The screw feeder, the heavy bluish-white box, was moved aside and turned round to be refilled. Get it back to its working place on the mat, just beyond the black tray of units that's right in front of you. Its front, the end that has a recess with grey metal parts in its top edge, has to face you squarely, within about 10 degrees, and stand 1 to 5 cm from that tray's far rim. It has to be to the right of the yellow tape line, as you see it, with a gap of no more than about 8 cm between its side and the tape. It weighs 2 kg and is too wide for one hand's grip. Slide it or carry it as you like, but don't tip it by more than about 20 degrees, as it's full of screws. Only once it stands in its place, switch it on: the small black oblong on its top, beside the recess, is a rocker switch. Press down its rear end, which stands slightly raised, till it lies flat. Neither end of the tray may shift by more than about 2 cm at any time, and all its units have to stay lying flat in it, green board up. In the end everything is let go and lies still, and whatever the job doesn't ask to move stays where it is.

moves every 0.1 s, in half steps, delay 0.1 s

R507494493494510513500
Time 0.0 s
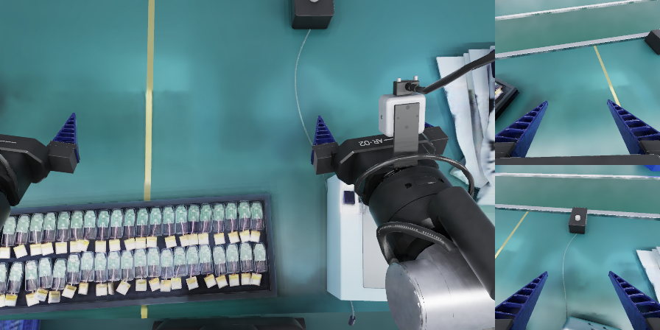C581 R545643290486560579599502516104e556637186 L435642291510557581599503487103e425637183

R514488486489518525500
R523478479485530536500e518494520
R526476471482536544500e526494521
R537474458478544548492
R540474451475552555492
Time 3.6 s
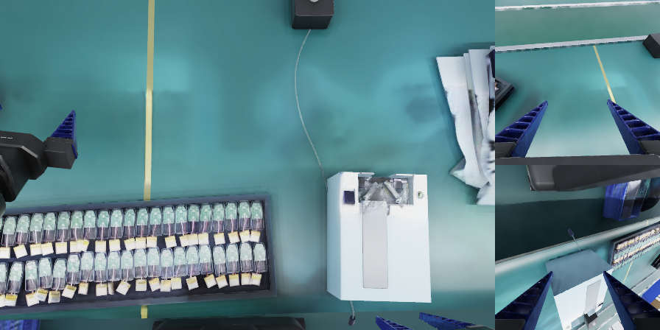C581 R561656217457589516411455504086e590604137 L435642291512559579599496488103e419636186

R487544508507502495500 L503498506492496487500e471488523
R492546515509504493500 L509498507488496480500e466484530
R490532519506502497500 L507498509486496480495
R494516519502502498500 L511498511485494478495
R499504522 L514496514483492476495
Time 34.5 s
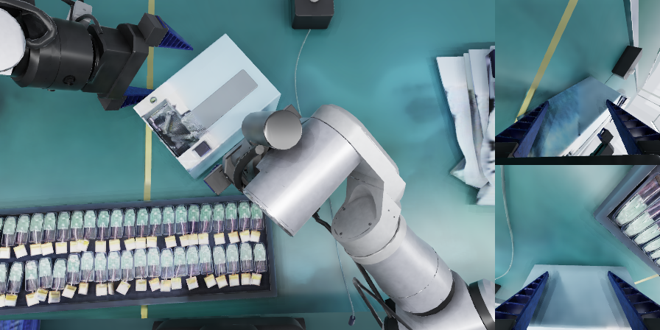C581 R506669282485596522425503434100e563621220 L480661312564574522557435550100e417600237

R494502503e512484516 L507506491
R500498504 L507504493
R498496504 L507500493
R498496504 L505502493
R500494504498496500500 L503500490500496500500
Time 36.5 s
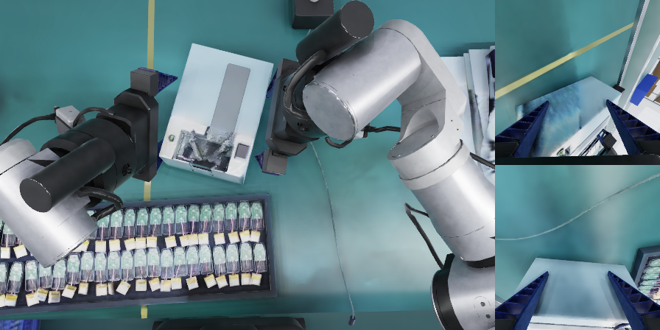C581 R515667291477597507484503401100e571605232 L479661296531575558511437577099e402615217

R471492508501480506500 L519494478499486494500
R469490508501480506500 L521496476499486494500
R467490506501482506500 L521496480499490496500
R463490505501482506500 L521496480499490496500
R461490505499480506500 L517496480499488494500
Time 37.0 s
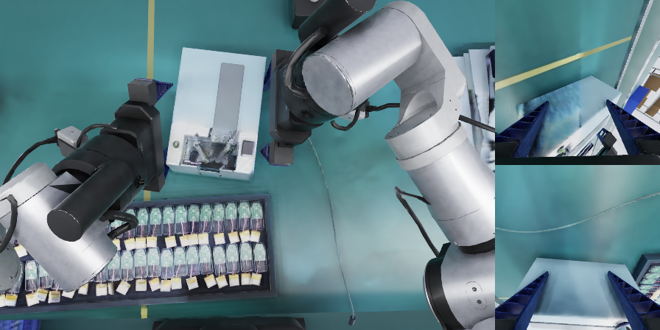C581 R515667293477597504498503400100e568603235 L478661294523575562500437577100e405619214

R462490501499486508500 L520496482499494494500
R466490498501492508500 L522498489
R468492496501494508500 L521498491
R470492496501496508500 L521498491
R470492496501496508500 L521498491
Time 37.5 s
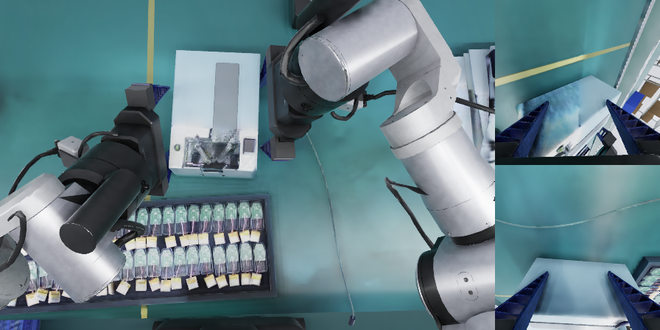C581 R514667294477597502504503400100e566601237 L478660292520575563495437577100e407621214

R470492496501496506500 L521498491
R470490496501496506500 L521498491
R470490496501496506500 L521498491
R470490496501496506500 L521498491
R470490496501496506500 L521498491
R470490496501494508500 L521498491
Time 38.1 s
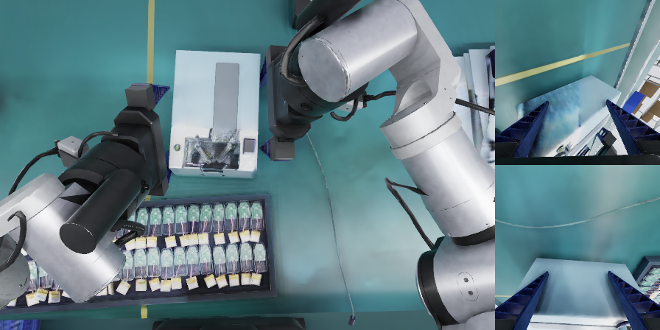C581 R514667294477597502503503400100e566601237 L478660292520575563495437577100e407621214

R470490496501494508500 L521498491
R470490496501496508500 L521498491
R470490496499496508500 L521498491
R470490496499496506500 L521498491
R470490496501496506500 L521498491
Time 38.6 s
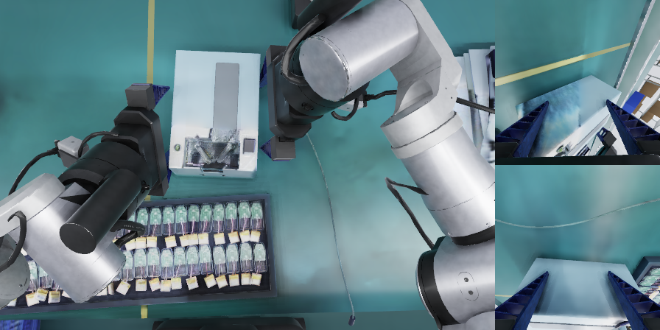C581 R514667294477597502504503400100e566601237 L478660292520575563495437577100e407621214

R470492496501496506500 L521498491
R470492496501496506500 L521498491
R470490496501496508500 L521498491
R470490496501496508500 L521498491
R487484494503498506500 L509496491
R505478495505498507500 L499496492
R519456496507500507500 L483490494
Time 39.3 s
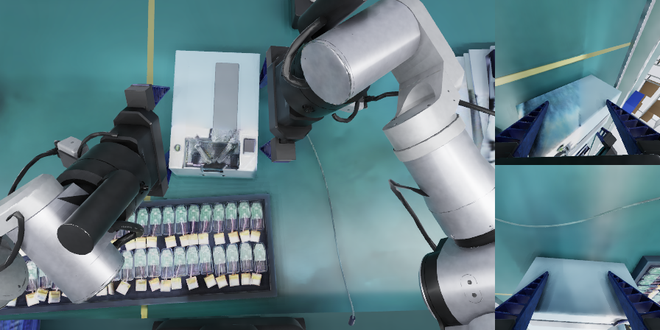C581 R514666294475597503504504400101e567601236 L478660292521575562495437577100e406620213

R532442500508502503500 L470486500
R524432501508504501500 L461478505
R510428499508504501500 L463474504
R490430499510502503500 L461464503
R477432503512504503500 L459456503e477486493
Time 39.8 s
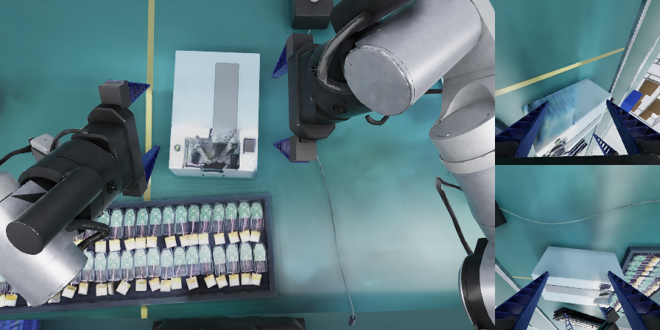C581 R518651293473596510501511401101e576598234 L470655292523575562495438578100e399617212

R468452502510504501500 L461446503e478484497
R466472502510504501500e503484506 L461444503
R466494500508502501500e504492502 L469446504
R478506499506500501500 L475450505
R484508500504502500500 L481462504
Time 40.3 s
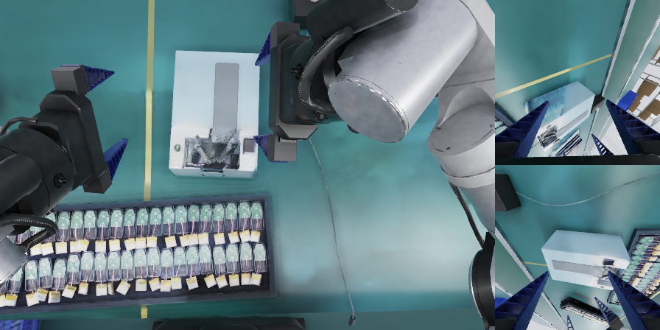C581 R511643294472594519497519402101e576596235 L461643292523575562495438578100e393611212

R486510498 L485468504
R490506499 L494482501
R496502500 L498492502
hold
hold
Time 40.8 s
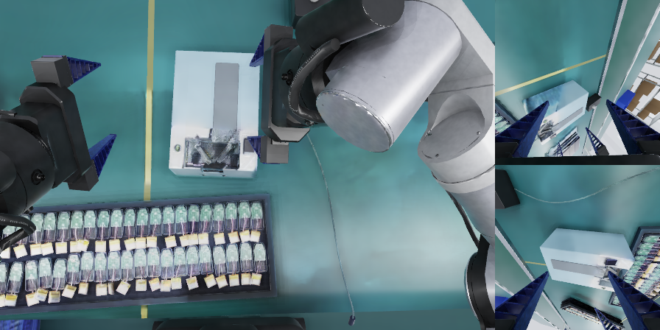C581 R509644294472594520497520402101e576597235 L459638292523575562495437578100e391608212

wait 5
R500504500502500500500
R500510500502500498500
R500514500
R500514500500500496500
R502514500
R500512498
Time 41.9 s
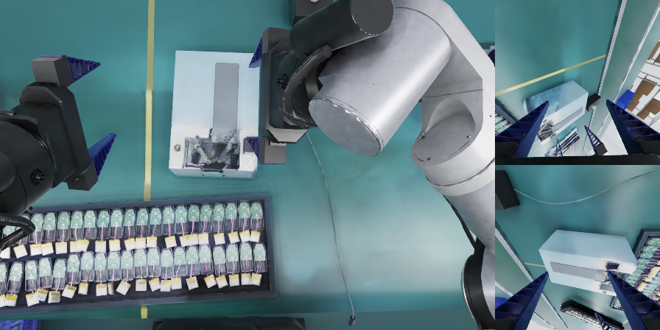C581 R509646294474594521497521402101e576598234 L459638292523575562495437578100e391608212

R500510498
R500512498
R500512500
R500512498
R500512498
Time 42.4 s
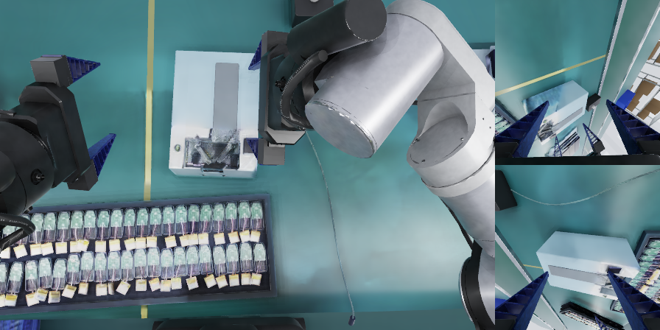C581 R509648294474594522497521402101e575598234 L459638292523575562495437578100e391608212

R500512498
R500500500
R500500500
hold
hold
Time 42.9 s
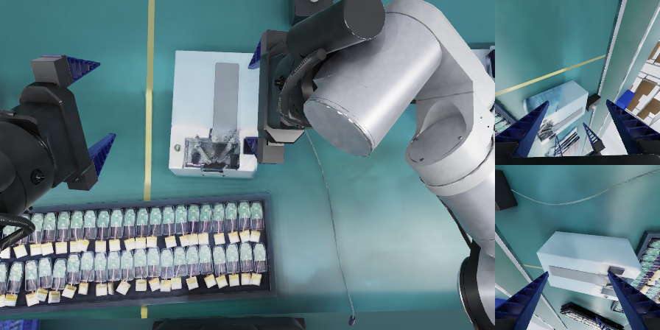C581 R509649295474594522497522402101e575598234 L459638292523575562495437578100e391608212

R500490498
R500478498
R510454501
R524438501
R538432503
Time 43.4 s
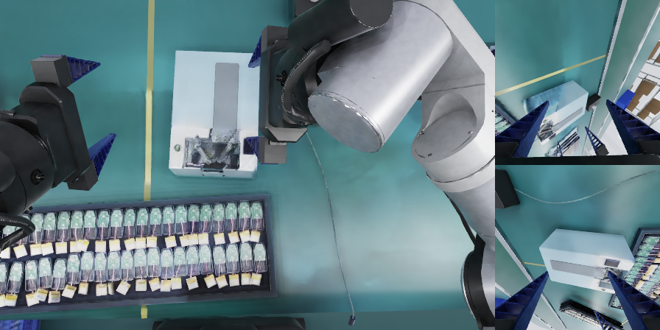C581 R510643294474594520497521402101e576596235 L459638292523575562495437578100e391608212

R546434502
R550446502
R548458502e542464487
R530478502e531474490
R512492503
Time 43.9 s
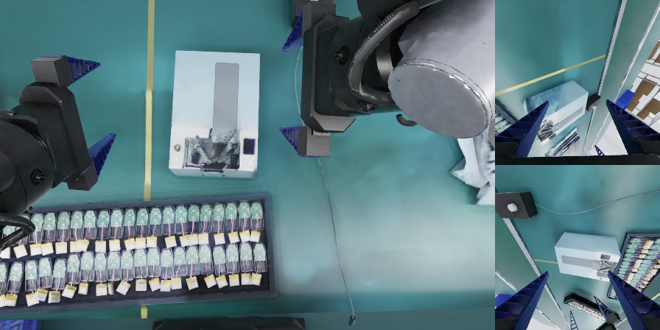C581 R520630294474594521497521402101e582588235 L459638292523575562495437578100e391608212

hold
hold
hold
hold
hold
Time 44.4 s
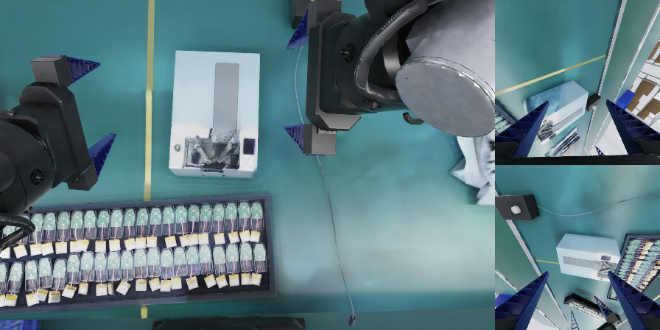C581 R521629294474594521497521402101e583587235 L459638292523575562495437578100e391608212

hold
hold
hold
hold
hold
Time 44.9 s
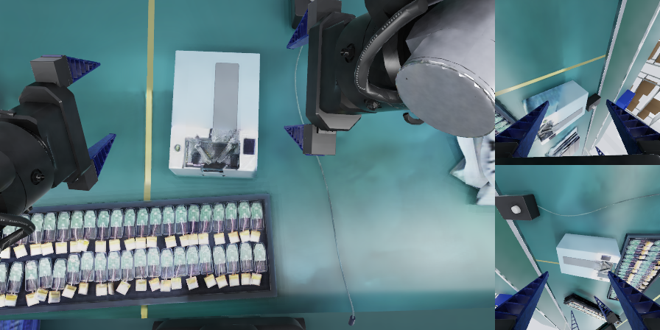C581 R521629294474594521497521402101e583587235 L459638292523575562495437578100e391608212

hold
hold
hold
hold
hold
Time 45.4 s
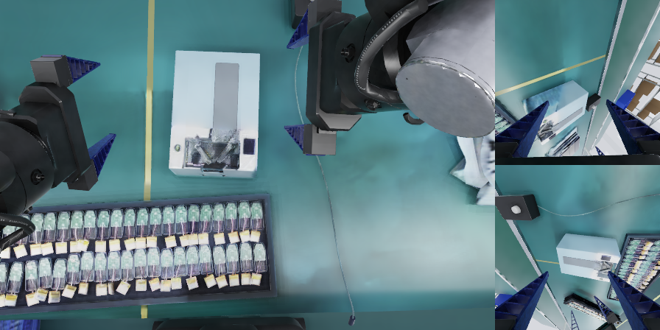C581 R521629294474594521497521402101e583587235 L459638292523575562495437578100e391608212

done
